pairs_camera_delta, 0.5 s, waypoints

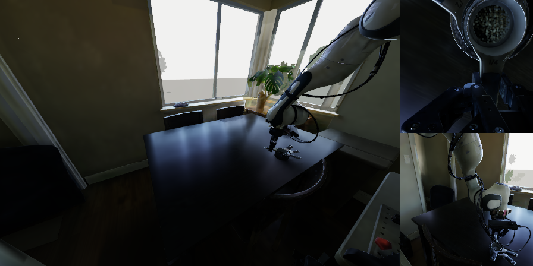R 486 109 801, 0 89 45, -52 39 -76, 26. Camera 504, 0 -89 -46

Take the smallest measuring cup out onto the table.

position x=+0 y=-46 z=-29 rotation rx=+0.0 ry=+0.0 rz=-0.1 grip=-26
